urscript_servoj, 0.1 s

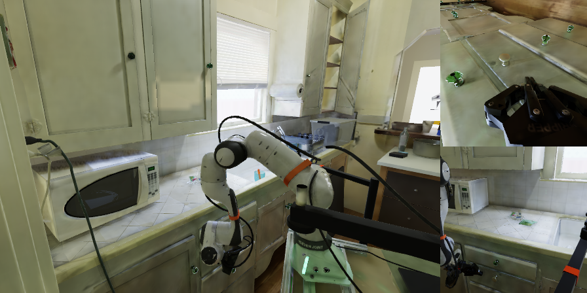R joints 2 56 1 -123 -100 124 112, 421 -146 -257, 16 -80 -57, 26 59 -76, 2. Camera 48 813 581, 36 -90 -24, -93 -37 0
servoj([0.0326, 0.9760, 0.0163, -2.1543, -1.7375, 2.1622, 1.9632])
rq_move(247)

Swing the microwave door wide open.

servoj([0.0510, 0.6986, 0.0695, -2.4182, -1.7014, 2.1509, 1.9768])
rq_move(122)
